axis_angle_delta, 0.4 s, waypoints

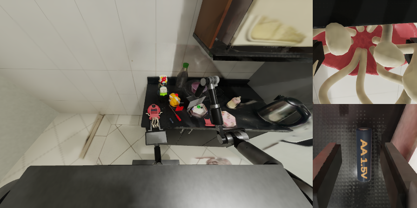R 575 -287 51, 0 0 -100, 41 -91 0, 24. L 471 8 24, 99 9 7, -9 100 0, 52. Base. Head 0 52. Camera 146 1 665, 63 -1 -78, 0 -100 0

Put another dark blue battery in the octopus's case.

right position: -0.2 0.3 -3.1; rotation: 0.66 0.55 0.51 0.3; gripper: 2.4
left position: 0.0 0.0 0.0; rotation: 0.06 -0.28 0.96 0.1; gripper: 1.1
base: 0.0 0.0 0.0
